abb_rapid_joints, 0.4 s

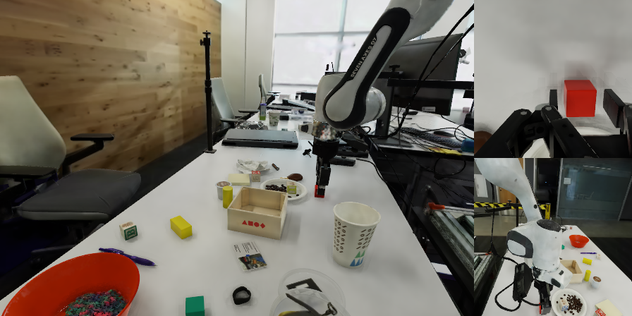R joints -12 12 -13 -147 9 159 -37, 399 -196 27, 0 1 -100, -8 100 1, 51. Camera 447 580 384, 27 -90 -33, -96 -28 1
MoveAbsJ [-11.6,12.0,-13.1,-147.2,9.4,159.4,-36.7], vmax, fine, tool0;
g_MoveTo 51.4;

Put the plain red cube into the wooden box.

MoveAbsJ [-11.8,12.0,-13.0,-147.2,9.4,159.6,-36.8], vmax, fine, tool0;
g_MoveTo 47.9;
